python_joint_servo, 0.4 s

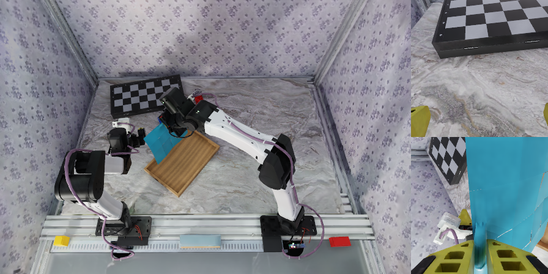R joints 55 116 113 -44 2 92, 320 142 227, 42 54 -73, -45 -57 -68, 8. L joints 0 90 22 41 -8 -2, 380 333 66, 87 16 -46, 16 -99 -4, 93. Camera -173 -7 955, 51 1 -86, 0 -100 -1
right.servo_j([0.960, 2.026, 1.977, -0.770, 0.033, 1.606])
right.gripper.move(0.008)
left.servo_j([-0.007, 1.579, 0.383, 0.719, -0.138, -0.035])
left.gripper.move(0.093)

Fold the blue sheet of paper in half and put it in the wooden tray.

right.servo_j([0.959, 2.010, 1.968, -0.758, 0.031, 1.603])
right.gripper.move(0.000)
